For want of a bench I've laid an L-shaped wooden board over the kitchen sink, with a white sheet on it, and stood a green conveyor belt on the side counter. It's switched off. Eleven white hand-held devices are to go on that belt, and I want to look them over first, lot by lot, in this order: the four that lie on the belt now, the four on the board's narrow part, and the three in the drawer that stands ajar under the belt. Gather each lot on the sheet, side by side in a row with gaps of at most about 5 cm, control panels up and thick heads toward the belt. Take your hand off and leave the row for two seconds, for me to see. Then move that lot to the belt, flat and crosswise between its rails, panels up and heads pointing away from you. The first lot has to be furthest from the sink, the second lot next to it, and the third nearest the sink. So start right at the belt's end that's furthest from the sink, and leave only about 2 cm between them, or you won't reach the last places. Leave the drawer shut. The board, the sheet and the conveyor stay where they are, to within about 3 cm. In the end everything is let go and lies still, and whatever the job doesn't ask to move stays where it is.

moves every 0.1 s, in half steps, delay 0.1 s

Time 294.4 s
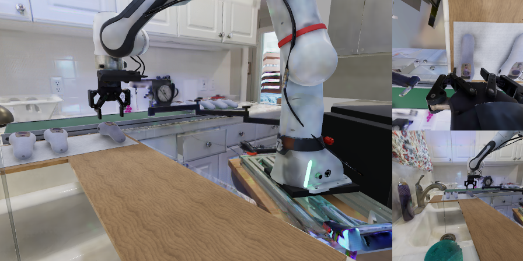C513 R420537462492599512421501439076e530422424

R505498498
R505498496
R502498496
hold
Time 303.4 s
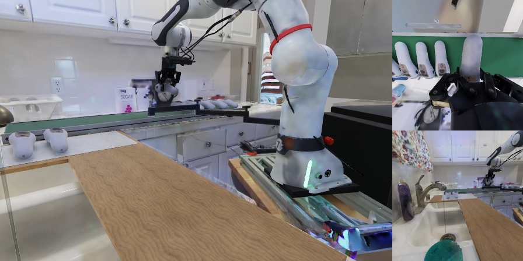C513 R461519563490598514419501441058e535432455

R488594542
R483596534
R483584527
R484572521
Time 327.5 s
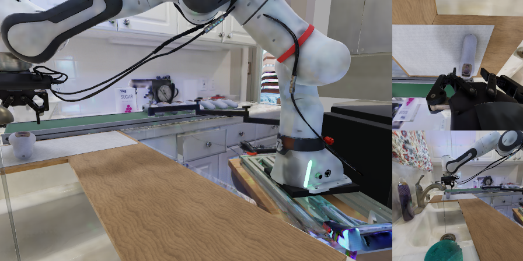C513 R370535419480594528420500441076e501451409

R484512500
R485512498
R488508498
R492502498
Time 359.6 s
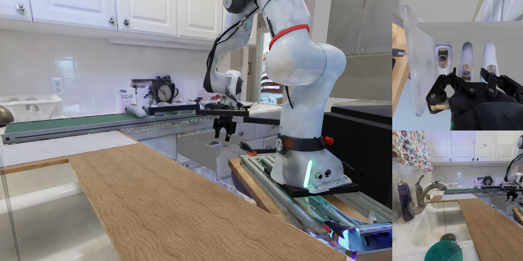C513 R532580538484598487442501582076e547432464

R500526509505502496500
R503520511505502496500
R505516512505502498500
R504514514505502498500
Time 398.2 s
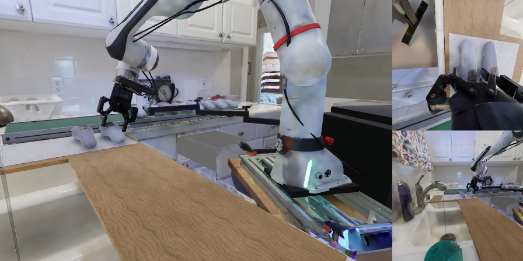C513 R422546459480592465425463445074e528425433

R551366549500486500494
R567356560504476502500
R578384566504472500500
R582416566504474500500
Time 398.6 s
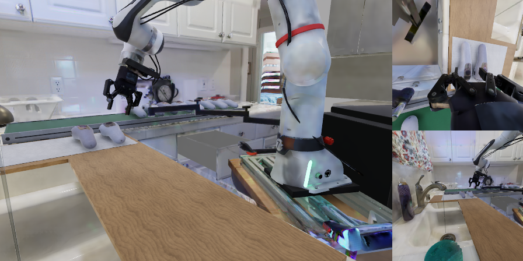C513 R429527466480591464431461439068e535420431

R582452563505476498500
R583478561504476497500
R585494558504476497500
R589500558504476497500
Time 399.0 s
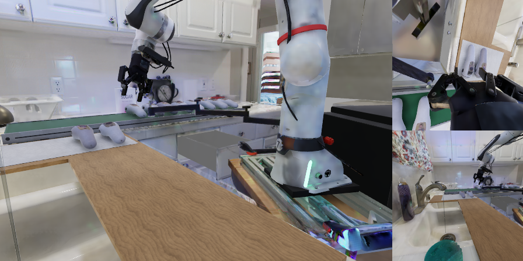C513 R439520475482591464439461431068e542417431

R591500559504476497500
R592498557505476498500
R592498557504476500500
R593496556504478500500
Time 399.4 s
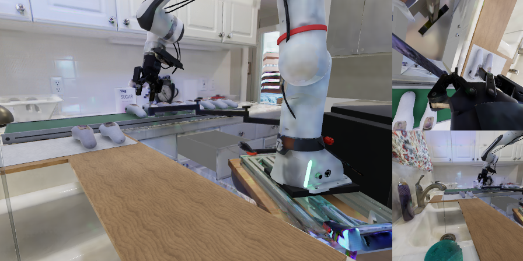C513 R450521484484592464447461425068e545416433

R593496556503478499500
R593496556504478497500
R590498556504476497500
R590498556504476497500
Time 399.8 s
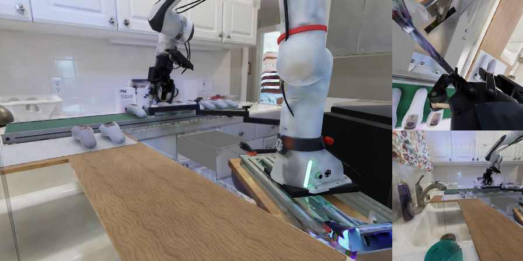C513 R461520491485592464455461420068e548415434

R589498558503476499500
R589498558503476499500
R591496559503478499500
R591496559503478499500
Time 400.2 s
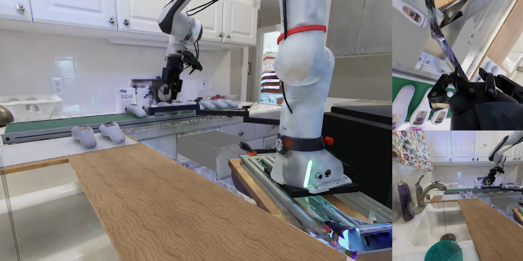C513 R472521500487592463465461415068e550415435

R589494558503476499500
R588494560504476497500
R587494562504476497500
R586492563502476496500
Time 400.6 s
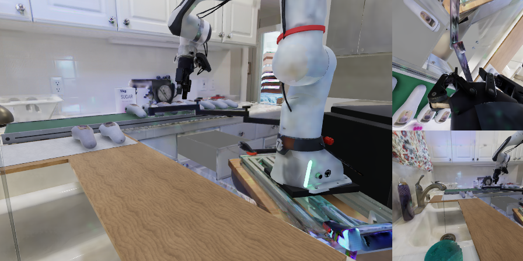C513 R484521507488592463475462411068e552415437

R585492565501476498500
R583494569501478498500
R583498573501478498500
R583502573500476496500
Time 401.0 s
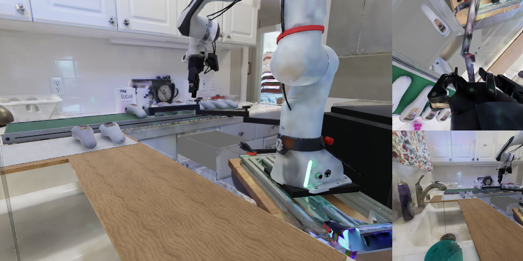C513 R496520515489593464485463409068e554415439

R582504575500476496500
R581506577500476496500
R581506577500476496500
R584508576499476497500
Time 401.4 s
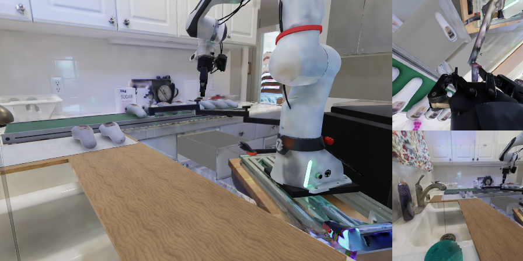C513 R507520523491593464495464407068e555416442

R586514572497476496500
R587522571497476496500
R584540560498476495500
R578554552498476495500
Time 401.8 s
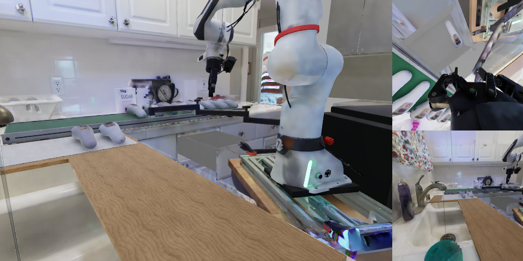C513 R520522532493593464508464407068e555418447

R569570536497476496500
R561580529499478497500
R553590520502478496500
R547598510502478496500
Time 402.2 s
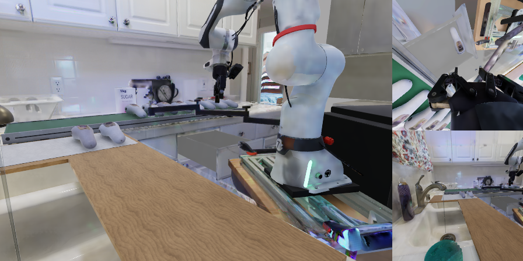C513 R528530534495592462516463409068e554421451

R541600500503476499500
R539600496503476499500
R538598493503476499500
R538596493503476499500
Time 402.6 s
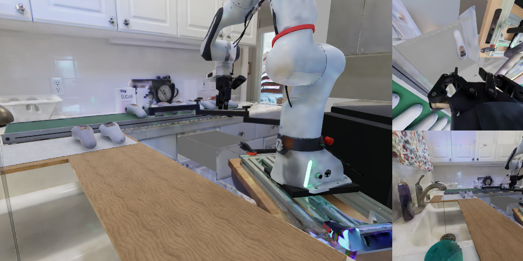C513 R533543532498592462527464411068e553423455

R536596492502476501500
R536598492502476501500
R535598494500478500500
R533600493500478500500
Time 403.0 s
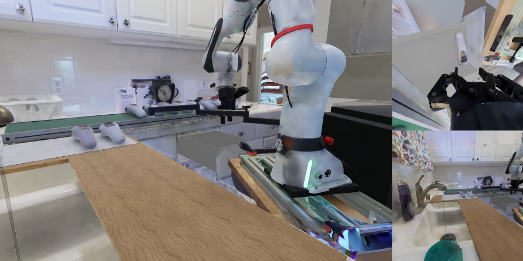C513 R537556529500592462537465414068e552425457

R525572500500484500500
R522568501502484501500
R520562502502484501500
R517560502502484501500
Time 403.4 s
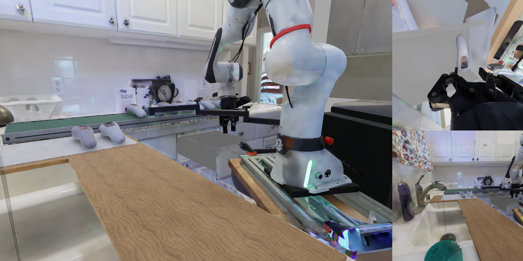C513 R540567527502592462544465417068e551428461

R514548503500488500500
R511544504500490500500
R511540506502490501500
R509538505502492501500
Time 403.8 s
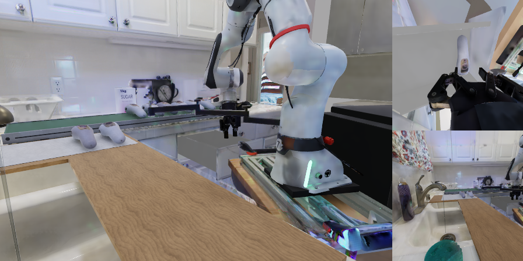C513 R542573525503592462548465420068e550430463

R509536505502492501500
R507534504500492500500
R506532506500494500500
R506532506500494500500
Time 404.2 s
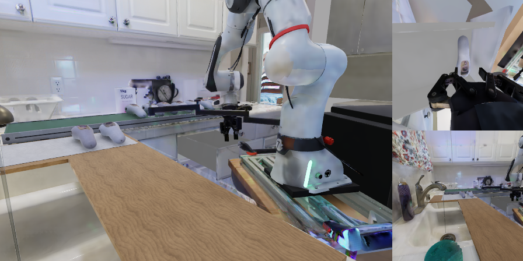C513 R543576524504592462551465421068e550431464

R505532507502494501500
R505526507
R504520509
R503516511
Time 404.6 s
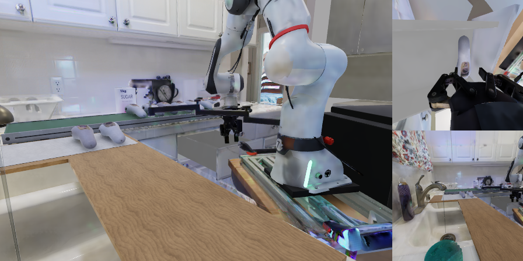C513 R543579523504592462552465422068e549432465

R503514511
R502512513
R503512511
R503512511
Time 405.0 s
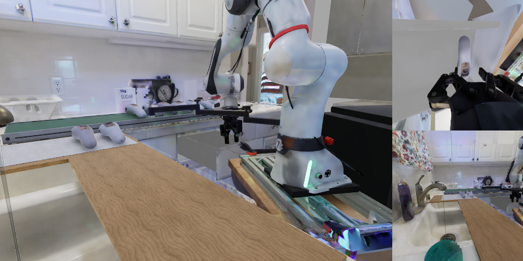C513 R543579524504593462552466422068e549433465

R504510509
R502506508
R501502507
R497500505
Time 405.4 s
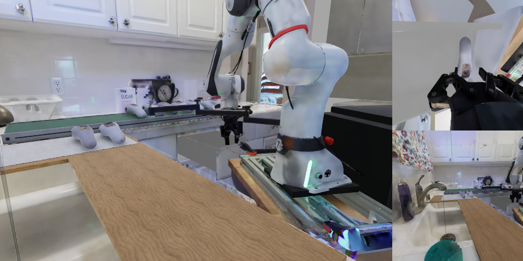C513 R544581524504593462553466422068e550433466

hold
hold
hold
R502498496
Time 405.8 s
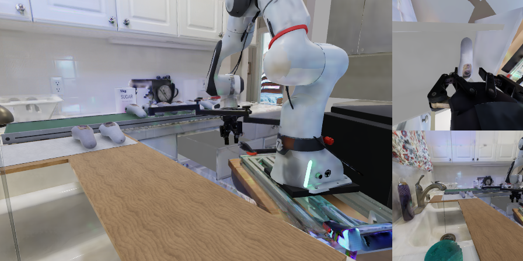C513 R543581525504593463553466422068e550434467

R502498496
R502498496
R502498496
R502498496
R502498496
R495512488498500499508
R490528481498500499508
R491544475498500499506
R492556473
R495564477
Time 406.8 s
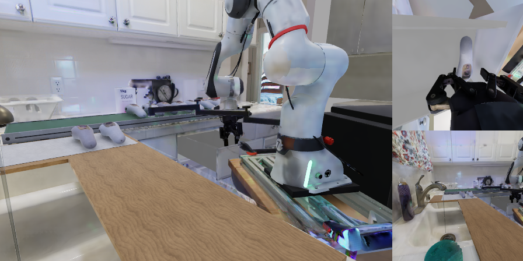C513 R543585522505592461554464424076e549436468

R498566478
R497564480
R497562480504504502500
R494550485505504503500
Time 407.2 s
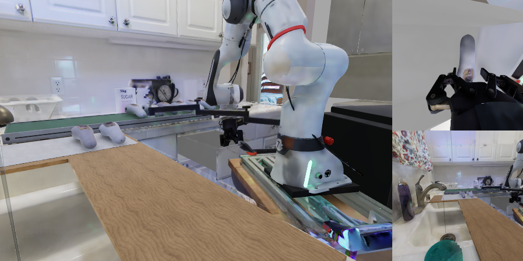C513 R544593519507592461554463424076e548439471

R494540490504504505500
R494524494504504505500
R492514498504504505500
R493506501504504505500
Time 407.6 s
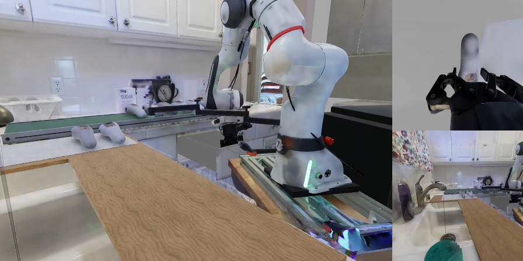C513 R544598518508592461553463424076e547442473

R493504501503504506500
R493504501503504506460
R493504501504504505460
R494504499503502504460
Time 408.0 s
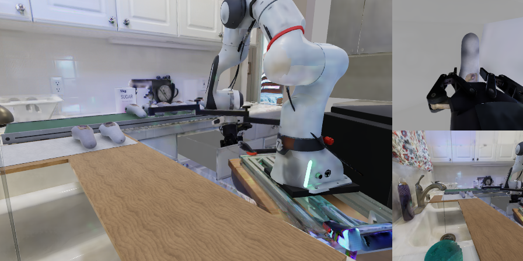C513 R544598518507592461553464423067e547442473

R496502498503500504460
R494502499503500504460
R494502499503500504460
R494502499501500503460
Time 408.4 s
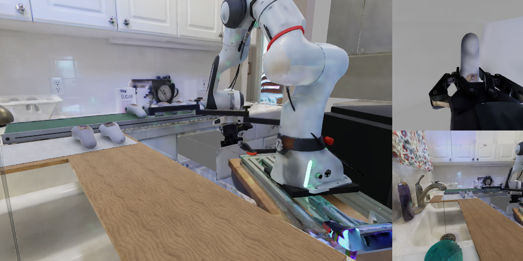C513 R544598518506592462552465422059e547442473

R494502499
R494502499
R494502499
R494502499
R496488500
R497474501
R500426504
R501378510
R503382506
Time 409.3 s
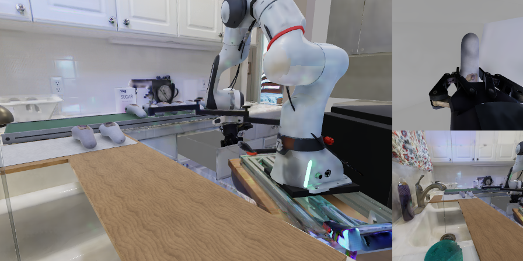C513 R543596519504593463553466422059e548440471

R508400498
R516432488
R517462482496496495490
R515480485496498495490
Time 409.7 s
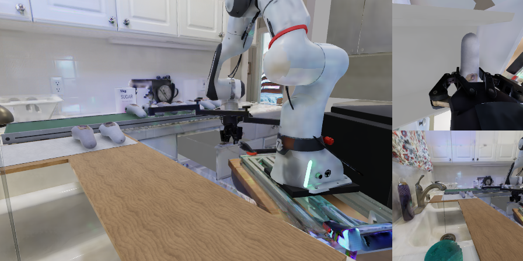C513 R543584520503593463553467422059e550434467

R508490493
R503494499
R498498504
R497498505
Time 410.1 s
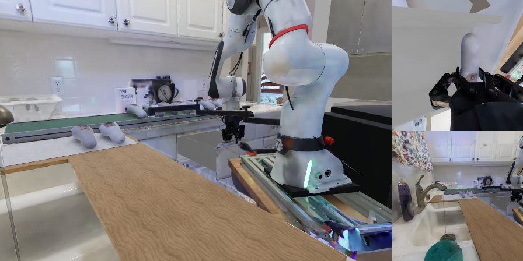C513 R545583518504592462553465423059e551432466

R495500504
R497500505
R497500505
R499500506
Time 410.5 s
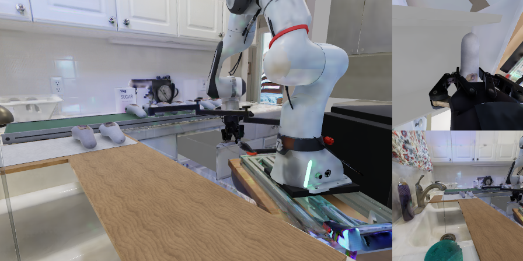C513 R544583518505592462553465423059e550432465

R500500504
hold
hold
hold
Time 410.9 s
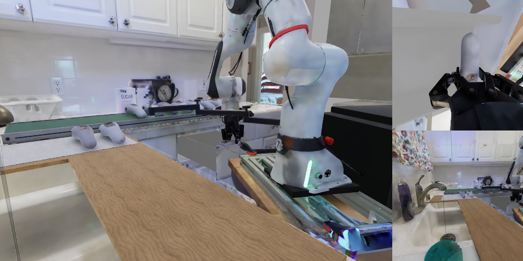C513 R544583519505592462553466422059e551432465

hold
R497454510
R493408517500504500490
R484366530502512501490
R475340537503520499490
R465334538504524502490
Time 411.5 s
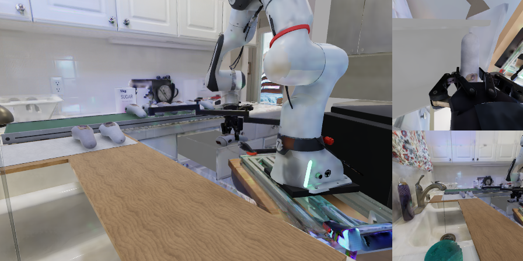C513 R543572522504592461550465421059e552429462

R460338540502526501490
R457348540502526501490
R455356544503528499490
R453362547503528499490
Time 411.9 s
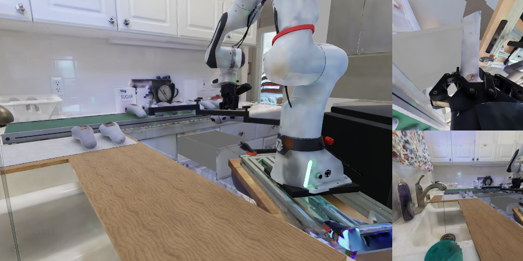C513 R537544529498593462538466414059e557421453

R451362548502528501490
R435366539501528503490
R422368530501530503490
R409400504500526504490
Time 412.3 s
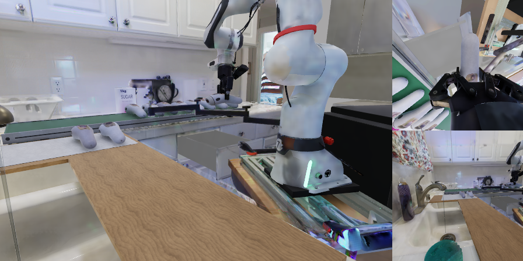C513 R532526534495593463527466410059e558419449

R403430485500524504490
R405458470500520504490
R407482458500520504490
R407494449500520504490
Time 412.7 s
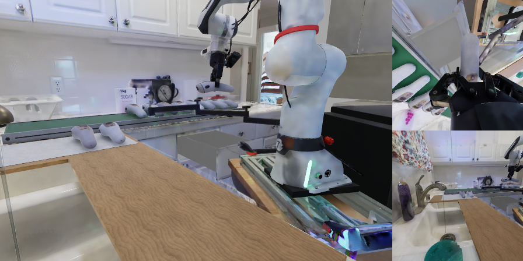C513 R519513532491593465516466407059e558417445

R411502442502520505490
R413506438503520506490
R411508437505520507490
R413508438505520507490
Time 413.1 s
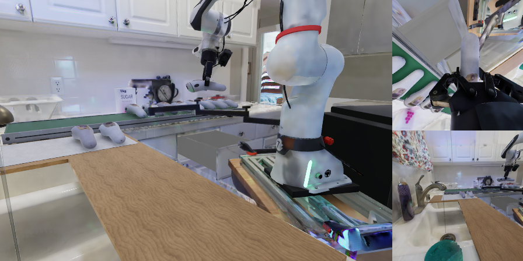C513 R509512524489593464509465407059e557415441

R413508438505520507490
R412508440505522507490
R414508441505522507490
R414506441505522507490
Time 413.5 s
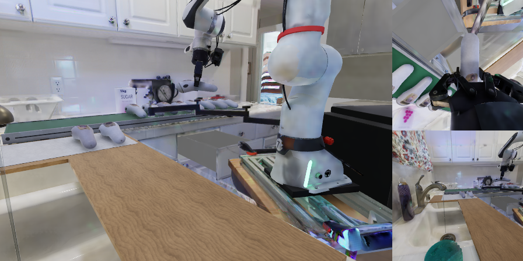C513 R496512514486593466500465406059e558413435

R414506441505522507490
R415506442505522507490
R414506441505522507490
R414506441505522507490
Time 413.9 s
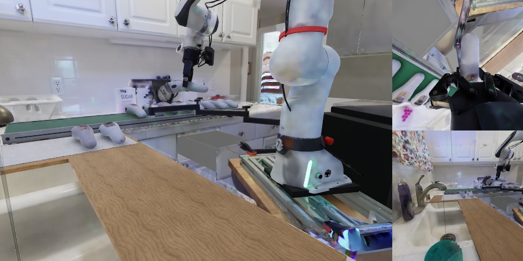C513 R486512506484593467493466406059e558412431

R415504442505522507490
R415504442505522507490
R415504442503522506490
R417504443503522506490
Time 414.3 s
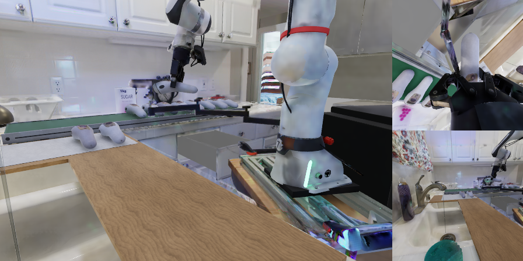C513 R473512495481593470485467407059e558411427

R415504444503522506490
R415506444503522506490
R416504445503522506490
R416504445503522506490
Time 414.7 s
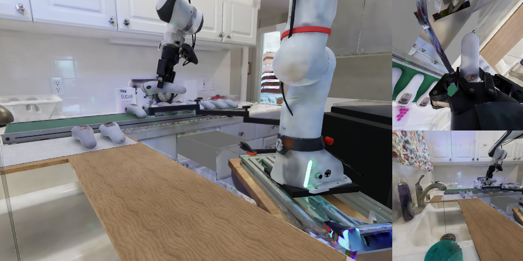C513 R462513486479594472477467408059e557411425

R415504444503522506490
R416504445503522506490
R415504444503522506490
R415506444503524506490
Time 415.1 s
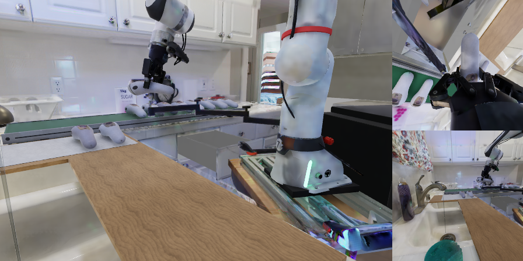C513 R451512477477594475469469410059e555411423

R415506446503522506490
R413508447502522505490
R412510449502522505490
R410512453502522505490
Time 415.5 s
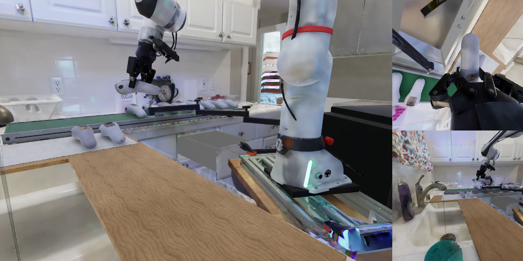C513 R441512469474594478462469413059e554411422

R407514453502522505490
R403514453503520504490
R402512458503520504490
R401512457503520504490
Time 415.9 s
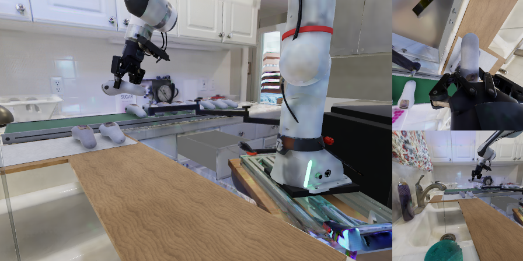C513 R431512459472594480454469417059e551412421

R396512456503520504490
R398512457503520504490
R396512456503520504490
R395512454503520504490
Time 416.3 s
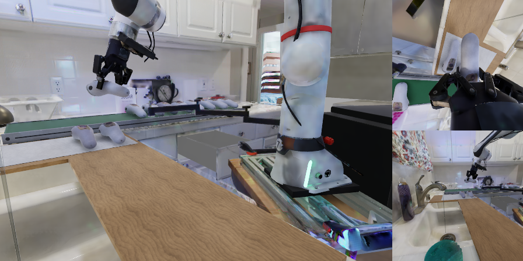C513 R420512451471594484447470421059e546413421

R395512454503518504490
R395512451502518505490
R393512450500518504490
R395512451500520504490
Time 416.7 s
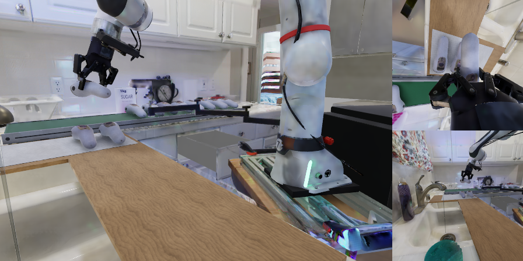C513 R410512442470595487440471426059e540416421

R392518452500520504490
R390524451502520505490
R392528452502518505490
R397548459500518504490
